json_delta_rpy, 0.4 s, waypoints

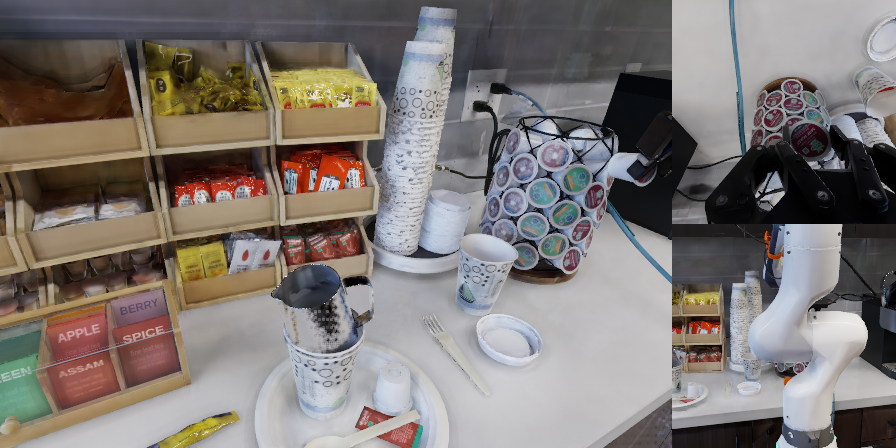R 537 -110 251, 39 -4 -92, 12 99 0, 50. Camera 251 529 436, 79 -40 -48, -43 -90 4

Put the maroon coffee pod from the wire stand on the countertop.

{"arm": {"position": {"x": -20.2, "y": 37.5, "z": -167.0}, "rotation": {"roll": -0.5, "pitch": -2.9, "yaw": 0.0}, "grip": 0.11}}
